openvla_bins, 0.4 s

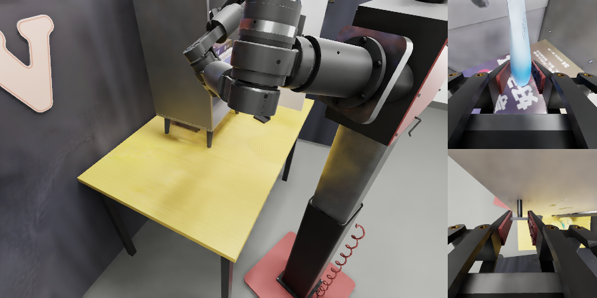R 391 -553 1072, -17 90 39, -87 -32 37, 29. L -95 -503 1151, -45 4 89, 83 -36 43, 38. Camera 855, 0 -75 -66

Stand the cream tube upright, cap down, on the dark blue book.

128 128 128 128 128 128 54 130 126 124 129 129 127 255
